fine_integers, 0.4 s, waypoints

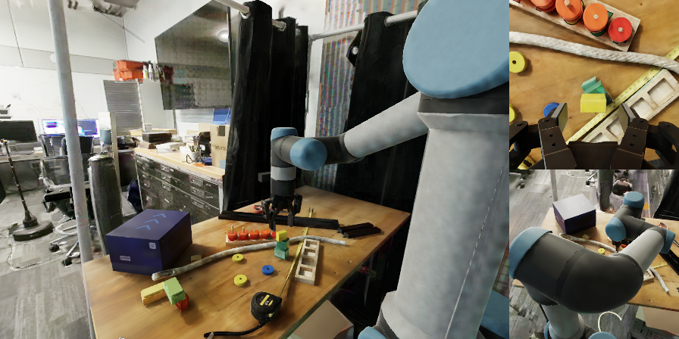R 459 -35 117, 0 0 -100, -27 -96 0, 57. Camera 16 471 461, 73 -64 -24, -66 -75 -1
45916,-3480,11726,-31069,4342,-25,5663

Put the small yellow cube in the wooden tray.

45919,-3471,9600,-31055,4301,49,5688
